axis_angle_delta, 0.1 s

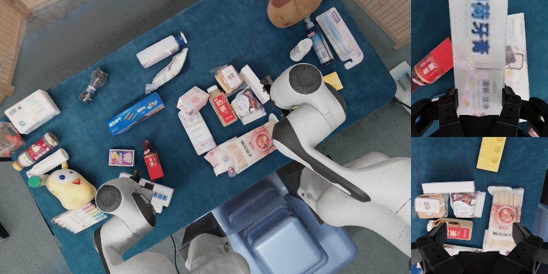R 335 -208 277, 0 0 -100, -100 -6 0, 85. L 349 324 118, 0 -1 -100, -63 78 0, 50. Camera 316 59 1367, 4 -3 -100, -54 -84 0

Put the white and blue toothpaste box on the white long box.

right position: 0.0 0.0 0.0; gripper: 8.5
left position: -0.9 3.2 0.0; rotation: 0.10 -0.04 0.99 4.4; gripper: 1.1
